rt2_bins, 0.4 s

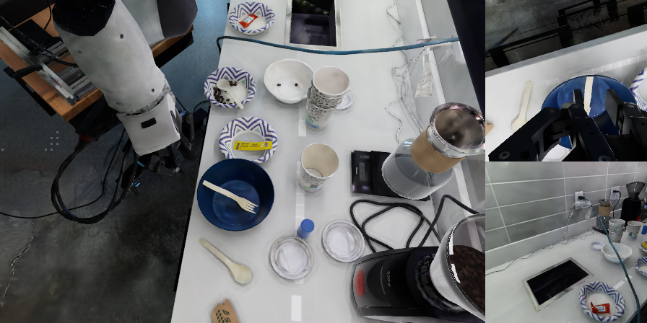R 644 -219 167, 15 6 -99, -33 95 1, 30. Camera 924 -353 723, -31 34 -89, 75 66 0

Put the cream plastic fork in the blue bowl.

0 127 127 129 128 128 128 168
